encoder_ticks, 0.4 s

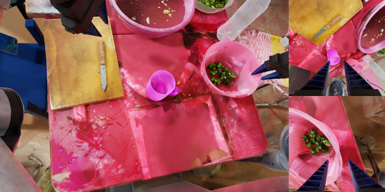R joints -38 -79 41 -74 -104 70 -73, 358 -421 100, 10 26 -96, -34 -90 -27, 50. L joints -70 52 -28 -73 86 100 3, 470 172 274, 7 -34 -94, 81 -53 25, 36. Camera 166 188 705, 24 -22 -95, -15 -97 18
1613,1144,2516,1208,870,2850,1219,50,1248,2644,1734,1216,3023,3183,2078,36

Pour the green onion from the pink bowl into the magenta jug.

1614,1160,2522,1218,882,2839,1218,50,1248,2643,1734,1216,3023,3183,2078,36
